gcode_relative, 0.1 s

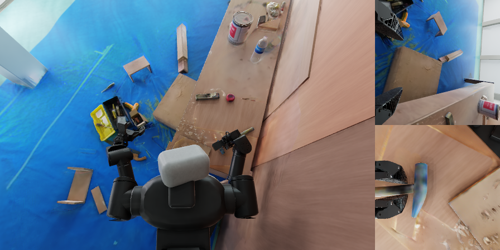R 352 -295 23, 4 0 -100, 88 47 3, 21. L 490 325 142, 79 -25 -56, -28 -96 2, 92. Camera 15 -19 1294, 37 0 -93, -2 -100 0

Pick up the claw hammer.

T1 G91 G1 X11.6 Y6.5 Z4.5 A0.5 B-0.2 C-1.9 S0.0
